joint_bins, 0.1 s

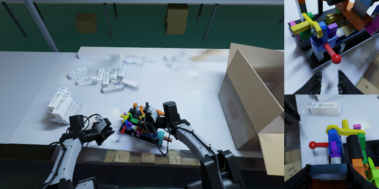R joints 19 87 52 -9 -48 -24, 315 14 168, 21 86 -47, 93 -33 -18, 41. L joints 17 68 41 -37 51 53, 272 175 148, 48 -67 -57, -78 -62 7, 22. Camera -53 -8 872, 62 3 -78, 4 -100 -1

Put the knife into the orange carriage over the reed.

128 129 129 126 128 128 0 128 128 128 128 128 128 60
